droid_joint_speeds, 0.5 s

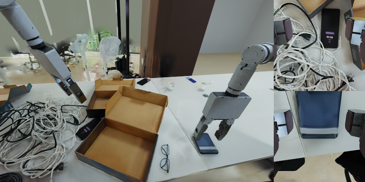R joints 47 71 -65 -77 148 70 21, 453 -419 63, 0 -1 -100, -4 -100 1, 101. L joints -38 62 6 -76 -117 94 -15, 584 298 229, 22 -16 -96, -60 -80 -1, 102. Torso joints 97. Base. Camera 54 -5 609, 84 -4 -54, -2 -100 3

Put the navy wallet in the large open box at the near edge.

[-0.04, -0.01, 0.00, -0.04, -0.03, -0.08, 0.02, 0.00, 0.00, 0.00, 0.00, 0.00, 0.00, 0.00, 0.00, 0.00, 0.000, 0.000, 0.000, 0.000]
